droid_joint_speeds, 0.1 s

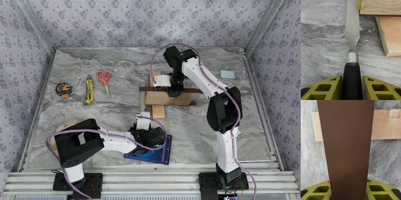R joints 25 122 111 -75 -7 -65, 376 -97 126, 1 14 -99, 100 3 1, 22. L joints -68 104 46 -7 -47 -53, 251 41 41, 79 4 -61, -1 -100 -7, 21. Camera -144 3 971, 49 0 -87, 0 -100 0

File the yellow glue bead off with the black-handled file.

[0.00, 0.01, 0.01, -0.01, 0.00, 0.00, 1.00, 0.16, 0.04, 0.07, 0.14, 0.08, 0.20, 1.00]
